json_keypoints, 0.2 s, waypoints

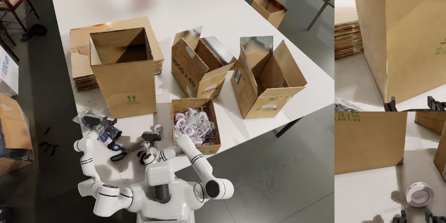R 432 38 63, 76 -6 -65, -8 -100 -1, 37. L 526 318 153, 78 -23 -59, -28 -96 0, 62. Camera -148 -7 1297, 52 -4 -85, -7 -100 0
{"right": {"points": [340.9, 44.5, 140.6, 434.2, 66.4, 62.9, 429.7, 9.1, 62.6]}, "left": {"points": [432.3, 345.5, 223.7, 514.3, 279.0, 153.4, 537.1, 357.8, 153.4]}}

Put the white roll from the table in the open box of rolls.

{"right": {"points": [340.5, 45.4, 139.6, 434.2, 67.8, 62.4, 429.8, 9.9, 62.0]}}
